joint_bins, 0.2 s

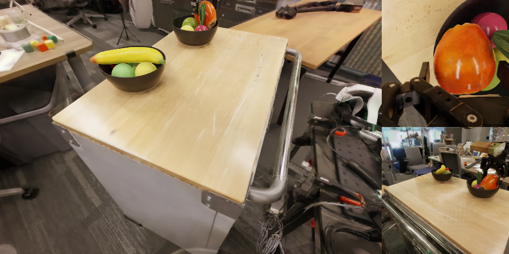R joints -13 36 -13 -77 9 113 1, 670 -277 90, 0 -1 -100, 48 88 -1, 85. Camera 407 443 300, 27 -62 -73, -91 -40 0

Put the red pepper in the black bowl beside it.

128 125 127 131 127 121 128 250
